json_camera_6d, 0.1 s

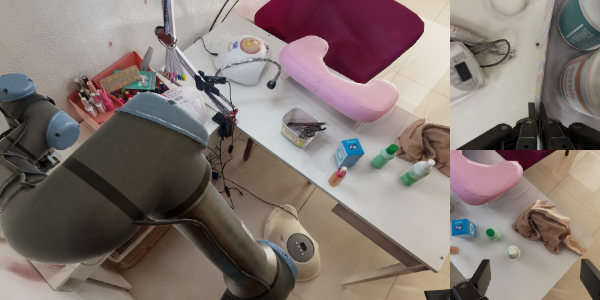R 648 -92 572, -2 4 100, 100 -7 3, 88. L -531 57 865, -25 63 73, -87 -47 11, 3. Camera 867, 0 -49 -87
{"right": {"position": [0.648, -0.092, 0.572], "rotation": [-0.068, -0.997, 0.038, 0.997, -0.067, 0.027], "gripper": 0.088}, "left": {"position": [-0.531, 0.057, 0.865], "rotation": [-0.417, 0.611, -0.673, -0.874, -0.474, 0.111], "gripper": 0.003}}

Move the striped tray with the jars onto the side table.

{"right": {"position": [0.648, -0.092, 0.572], "rotation": [-0.068, -0.997, 0.038, 0.997, -0.067, 0.027], "gripper": 0.088}, "left": {"position": [-0.497, 0.026, 0.848], "rotation": [-0.417, 0.611, -0.673, -0.873, -0.474, 0.111], "gripper": 0.000}}
